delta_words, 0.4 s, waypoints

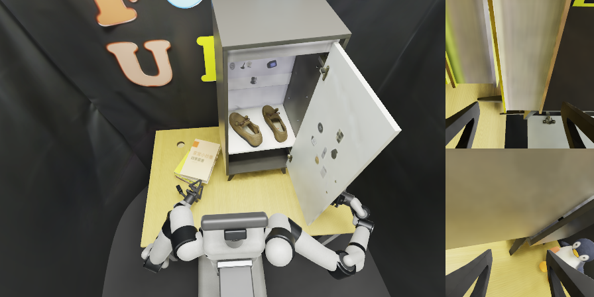R 462 1093 488, -78 26 57, 31 -64 71, 53. L -161 1269 605, 53 0 85, -1 -100 1, 78. Camera 1364, -2 83 56, 100 3 0

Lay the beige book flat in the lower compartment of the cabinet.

R right 0 tipaway 0 open 1 L right 20 down 1 away 34 tipaway 0 open 1
